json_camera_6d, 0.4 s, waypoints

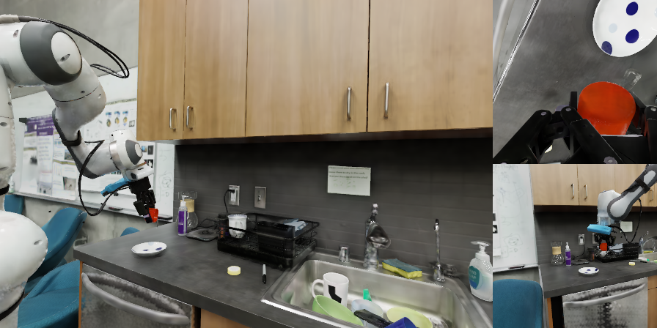R -367 207 935, 24 95 22, -6 -21 98, 51. Camera 517, 2 -100 0
{"arm": {"position": [-0.367, 0.207, 0.935], "rotation": [-0.970, 0.243, -0.004, -0.057, -0.209, 0.976], "gripper": 0.051}}

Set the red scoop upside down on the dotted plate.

{"arm": {"position": [-0.419, 0.225, 0.976], "rotation": [-0.831, 0.557, 0.008, -0.134, -0.213, 0.968], "gripper": 0.010}}
